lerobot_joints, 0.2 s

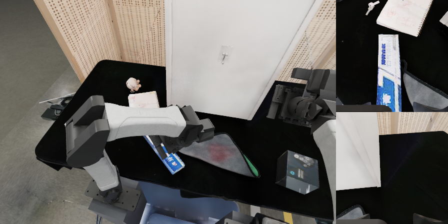R joints -1 71 72 -42 0 0, 334 -257 243, 75 -2 -66, -2 -100 1, 74. L joints -53 92 66 -74 -34 -109, 197 87 97, 36 45 -82, 79 -61 1, 72. Camera -114 -3 725, 59 18 -78, 28 -96 -1
{"right_j1.pos": -0.9, "right_j2.pos": 71.4, "right_j3.pos": 72.2, "right_j4.pos": -42.2, "right_j5.pos": 0.3, "right_j6.pos": -0.1, "right_grip.pos": 100, "left_j1.pos": -53.1, "left_j2.pos": 92.0, "left_j3.pos": 66.0, "left_j4.pos": -73.8, "left_j5.pos": -33.7, "left_j6.pos": -108.7, "left_grip.pos": 98}

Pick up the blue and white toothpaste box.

{"right_j1.pos": -0.9, "right_j2.pos": 71.4, "right_j3.pos": 72.2, "right_j4.pos": -42.2, "right_j5.pos": 0.3, "right_j6.pos": -0.1, "right_grip.pos": 100, "left_j1.pos": -54.4, "left_j2.pos": 94.1, "left_j3.pos": 64.3, "left_j4.pos": -73.4, "left_j5.pos": -32.8, "left_j6.pos": -111.2, "left_grip.pos": 98}
